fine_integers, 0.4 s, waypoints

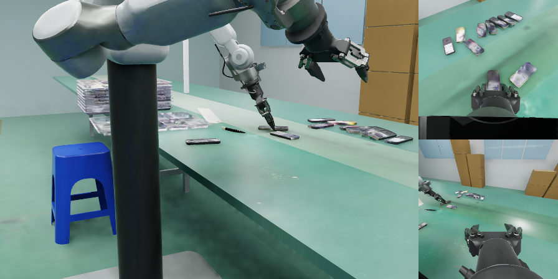R 297 -463 240, 77 29 -57, 37 -93 2, 89. L 567 183 16, 38 -27 -88, -58 -81 0, 47. Camera -288 -1091 300, 41 89 -22, 91 -42 0
29734,-46276,23991,-26095,-5162,-13639,8940,56720,18264,1611,27713,-8892,6951,4675

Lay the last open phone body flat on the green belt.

29734,-46276,23990,-26095,-5162,-13639,8940,56720,18264,1411,27709,-8906,6898,7094
